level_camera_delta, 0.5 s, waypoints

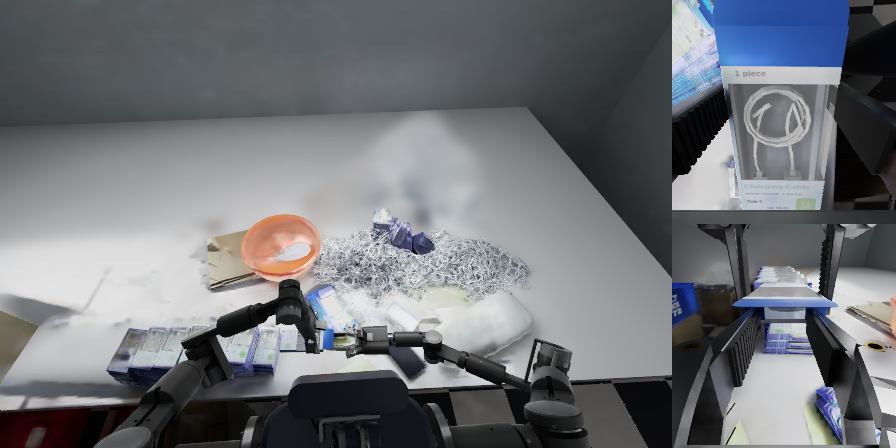R -29 1095 472, -99 11 3, 3 0 100, 37. L -70 1098 475, 17 99 0, -2 0 -100, 69. Camera 1280, -1 74 67, 100 1 0

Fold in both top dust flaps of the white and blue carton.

R504500500500500500499 L503500497499500499494
